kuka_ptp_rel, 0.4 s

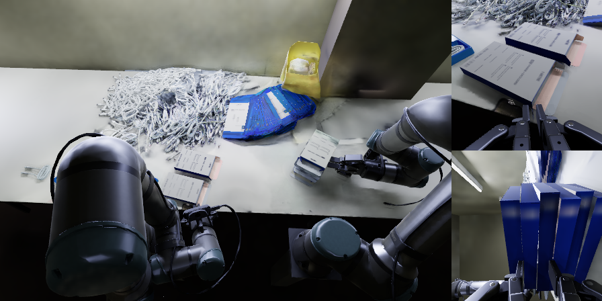R joints -125 -123 -118 -116 155 -86, 324 -391 82, 20 98 -4, -2 -4 -100, 35. L joints -162 -103 -163 -8 141 -95, 135 121 21, 74 27 -61, 34 -94 0, 13. Camera -189 -13 939, 54 4 -84, 5 -100 -1

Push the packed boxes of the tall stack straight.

R: PTP_REL {A1 -0.38, A2 -0.18, A3 0.40, A4 -0.20, A5 -0.38, A6 0.07}
R: GRIP(35.2)
L: PTP_REL {A1 -0.34, A2 2.66, A3 0.31, A4 -3.48, A5 -0.03, A6 -0.55}
L: GRIP(12.8)
